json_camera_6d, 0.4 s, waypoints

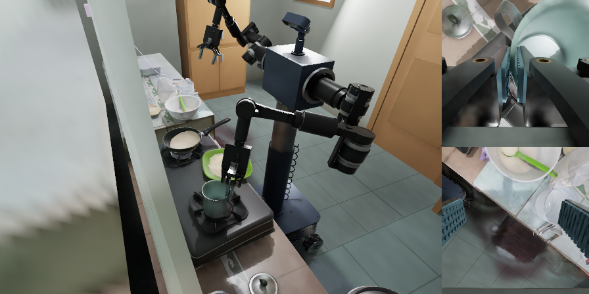R -93 -533 1616, -28 84 47, -86 -44 26, 84. L 31 184 992, -17 93 32, -95 -23 19, 5. Camera 1057, 0 -80 -59
{"right": {"position": [-0.093, -0.533, 1.616], "rotation": [-0.425, 0.331, -0.842, -0.861, -0.435, 0.264], "gripper": 0.084}, "left": {"position": [0.031, 0.184, 0.992], "rotation": [-0.248, 0.272, -0.930, -0.954, -0.233, 0.186], "gripper": 0.005}}

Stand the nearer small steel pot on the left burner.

{"right": {"position": [-0.093, -0.533, 1.616], "rotation": [-0.425, 0.331, -0.843, -0.861, -0.435, 0.263], "gripper": 0.084}, "left": {"position": [0.030, 0.155, 1.033], "rotation": [-0.411, 0.238, -0.880, -0.886, -0.334, 0.323], "gripper": 0.000}}
